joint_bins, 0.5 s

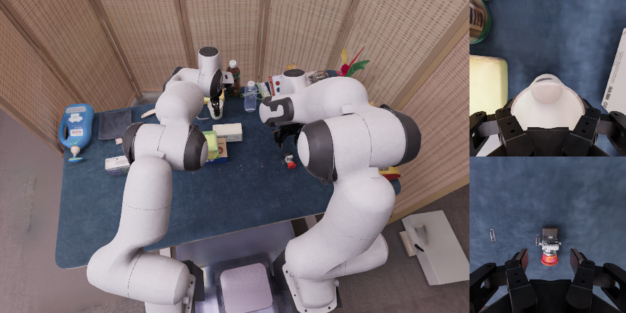R joints 2 14 -3 -131 -2 130 -52, 466 -257 101, -26 -5 -97, 16 -99 0, 54. L joints -19 53 2 -73 -2 126 23, 714 30 58, -1 1 -100, -100 -10 1, 66. Camera -83 4 1101, 46 -3 -89, -10 -99 -2

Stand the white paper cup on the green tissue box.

128 128 128 128 128 128 128 163 127 78 129 87 129 119 128 198
